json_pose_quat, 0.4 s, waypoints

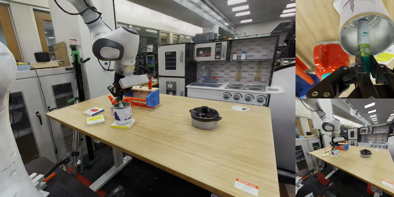R 507 130 133, 13 44 -89, -96 28 -1, 18. Camera -20 -415 348, 79 55 -29, 55 -83 -6
{"arm": {"position": [0.507, 0.130, 0.133], "rotation": [0.191, -0.582, 0.778, 0.139], "gripper": 0.018}}

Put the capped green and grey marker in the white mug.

{"arm": {"position": [0.506, 0.129, 0.132], "rotation": [0.195, -0.574, 0.783, 0.140], "gripper": 0.000}}
